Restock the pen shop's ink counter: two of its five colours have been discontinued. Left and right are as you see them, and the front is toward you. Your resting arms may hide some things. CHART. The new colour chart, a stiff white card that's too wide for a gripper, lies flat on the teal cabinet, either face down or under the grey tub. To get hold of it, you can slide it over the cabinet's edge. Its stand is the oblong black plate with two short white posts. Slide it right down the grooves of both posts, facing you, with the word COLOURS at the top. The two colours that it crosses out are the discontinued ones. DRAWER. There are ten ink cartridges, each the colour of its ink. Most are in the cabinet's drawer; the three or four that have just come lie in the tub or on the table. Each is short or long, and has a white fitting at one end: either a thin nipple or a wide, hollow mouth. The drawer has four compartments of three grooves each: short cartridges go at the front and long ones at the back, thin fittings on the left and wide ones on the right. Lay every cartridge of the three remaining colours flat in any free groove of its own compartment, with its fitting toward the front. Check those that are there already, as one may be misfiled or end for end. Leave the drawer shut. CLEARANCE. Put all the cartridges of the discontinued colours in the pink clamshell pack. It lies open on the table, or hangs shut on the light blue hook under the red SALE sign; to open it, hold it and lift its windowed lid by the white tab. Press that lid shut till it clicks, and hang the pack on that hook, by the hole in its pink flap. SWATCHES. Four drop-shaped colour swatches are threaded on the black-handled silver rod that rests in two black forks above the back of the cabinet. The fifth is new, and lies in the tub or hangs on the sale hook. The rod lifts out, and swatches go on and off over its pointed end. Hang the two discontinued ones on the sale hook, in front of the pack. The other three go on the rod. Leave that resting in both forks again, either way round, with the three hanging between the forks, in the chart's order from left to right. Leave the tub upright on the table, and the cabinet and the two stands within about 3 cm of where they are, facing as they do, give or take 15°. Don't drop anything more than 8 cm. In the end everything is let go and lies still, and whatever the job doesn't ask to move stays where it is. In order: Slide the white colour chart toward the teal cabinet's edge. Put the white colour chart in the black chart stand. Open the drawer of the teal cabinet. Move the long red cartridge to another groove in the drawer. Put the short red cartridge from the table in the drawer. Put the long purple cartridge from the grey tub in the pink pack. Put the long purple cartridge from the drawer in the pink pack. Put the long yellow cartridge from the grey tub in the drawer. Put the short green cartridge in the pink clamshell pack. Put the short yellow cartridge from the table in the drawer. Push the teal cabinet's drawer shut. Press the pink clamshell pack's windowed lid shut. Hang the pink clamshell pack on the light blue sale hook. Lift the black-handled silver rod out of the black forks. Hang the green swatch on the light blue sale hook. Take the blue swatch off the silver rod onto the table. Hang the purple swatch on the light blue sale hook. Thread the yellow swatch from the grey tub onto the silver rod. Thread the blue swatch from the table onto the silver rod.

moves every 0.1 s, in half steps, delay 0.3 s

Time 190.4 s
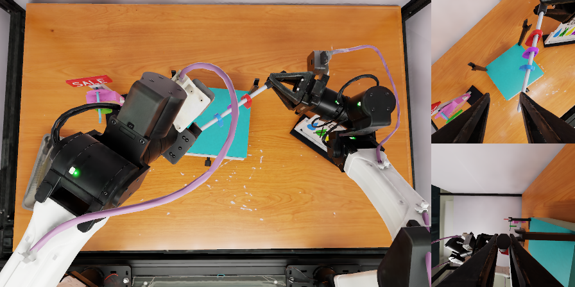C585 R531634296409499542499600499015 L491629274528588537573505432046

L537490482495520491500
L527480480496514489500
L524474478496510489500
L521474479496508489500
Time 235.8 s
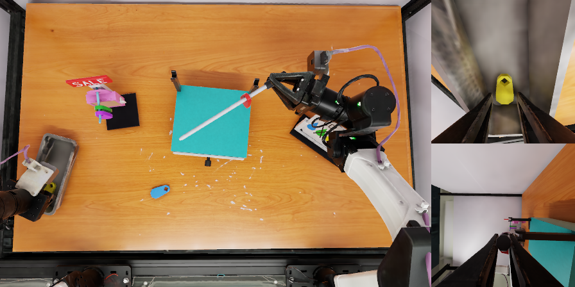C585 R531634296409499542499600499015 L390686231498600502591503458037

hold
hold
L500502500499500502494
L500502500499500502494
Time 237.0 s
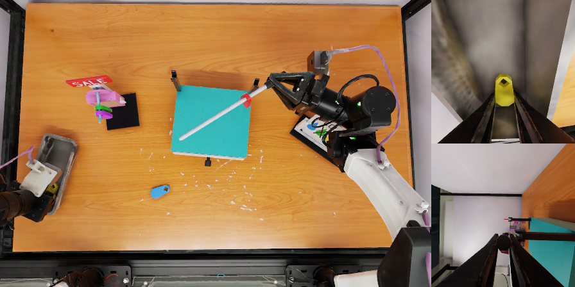C585 R531634296409499542499600499015 L391687230498600501591502459027

L497462501
L497450501
L497430503
L495412506
L500402509506500501500
L508398506506500501500
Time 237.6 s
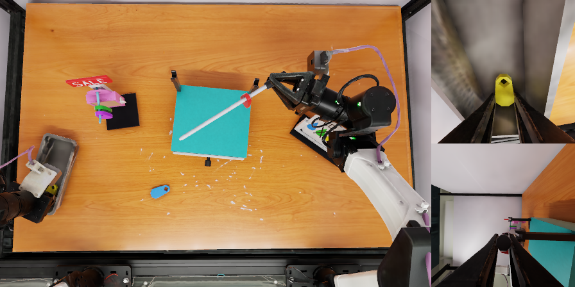C585 R531634296409499542499600499015 L391685229497600500591503459027

L542412509521500499500
L570426515535500496500
L605436527553502491500
L624448531563502483500
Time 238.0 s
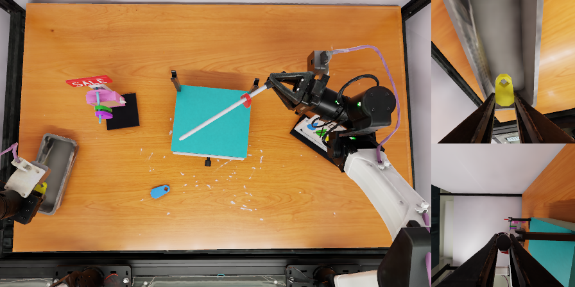C585 R531634296409499542499600499015 L390675232495600504591506459027

L640448550574504475500
L647442564582506465500
L653434575586512456500
L653428578588516448500
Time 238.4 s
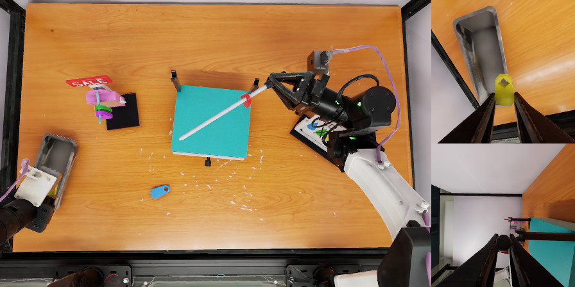C585 R531634296409499542499600499015 L405667233496597526590515458027

L651422579582522443500
L649416578579526440500
L647408577573534437500
L648400575572538434500
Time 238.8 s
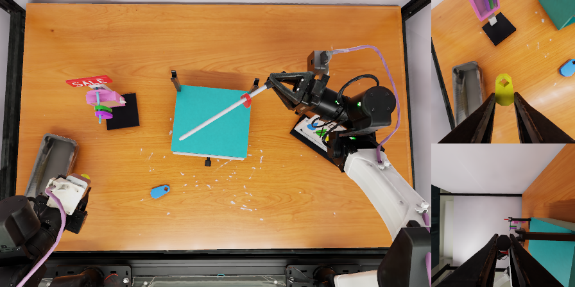C585 R531634296409499542499600499015 L427663239513580558589516457027

L655390574570548431500
L660382572570556429500
L653376564567558432500
L644366556568560435500
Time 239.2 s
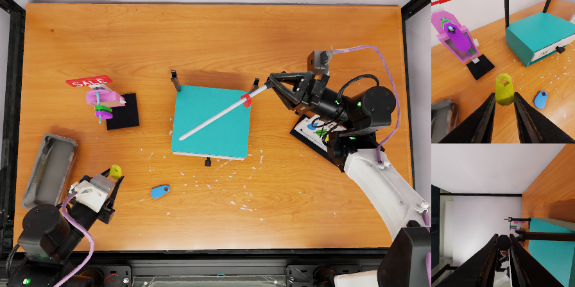C585 R531634296409499542499600499015 L448660247541556572584506447027

L627364544565556440500
L612366534559552448500
L589364532554538459500
L570370530549526470500
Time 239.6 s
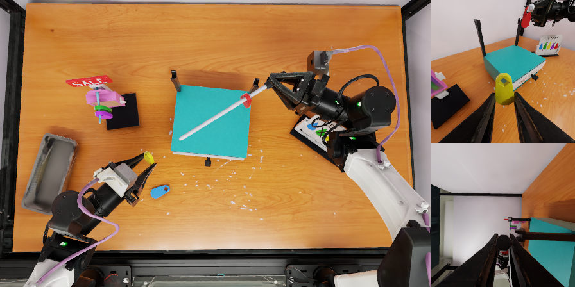C585 R531634296409499542499600499015 L468658255568532566571493430027

L544398518538516480500
L525426512528510487500
L515444509519508491500
L512452508517508492500
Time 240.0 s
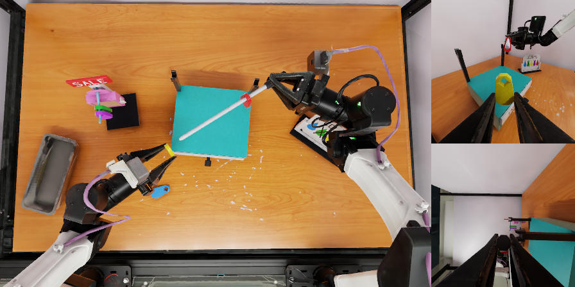C585 R531634296409499542499600499015 L480649259581510557558493419027

L512456508516508494500
L512456508516506494500
L509460509515506496500
L506476505510504498500
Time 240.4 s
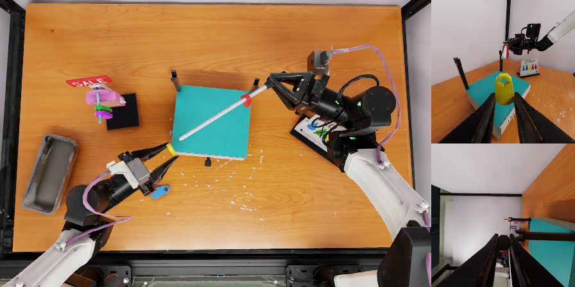C585 R531634296409499542499600499015 L481646259582506556557495418027

L502490501
hold
hold
hold
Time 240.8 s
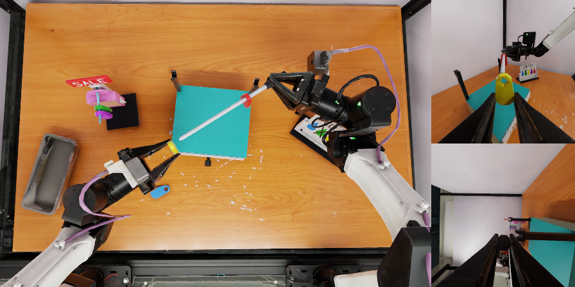C585 R531634296409499542499600499015 L483641261584500554554499416027

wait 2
L499504506
L497506512
L505506513
L511504514
L512500512
